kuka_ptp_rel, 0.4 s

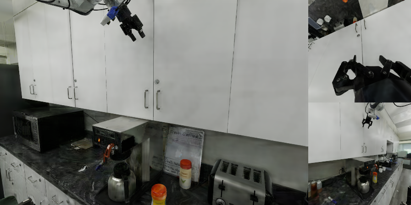R joints -3 4 9 -72 -14 117 20, 699 17 907, 65 -15 -75, 24 97 2, 88. Camera 111 -585 688, 76 64 -14, 64 -76 1

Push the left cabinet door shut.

PTP_REL {A1 0.08, A2 -0.11, A3 -0.14, A4 -0.22, A5 0.18, A6 0.19, A7 -0.13}
GRIP(88.6)
